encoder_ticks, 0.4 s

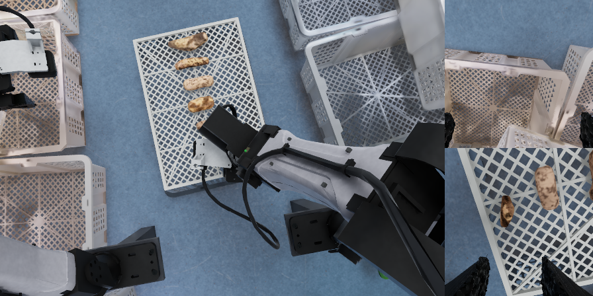R joints 43 102 32 -12 -6 -35, 170 -51 234, 4 16 -99, 98 -20 1, 40. L joints 14 120 91 -61 0 100, 380 325 343, -2 0 -100, -100 -5 2, 93. Camera 143 -17 862, 9 -2 -100, -17 -98 1
2541,3206,2409,1914,1982,1651,40,2203,3413,3082,1349,2047,3189,93

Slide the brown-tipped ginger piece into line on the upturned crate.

2557,3254,2389,1996,1971,1672,40,2203,3413,3082,1349,2047,3189,94
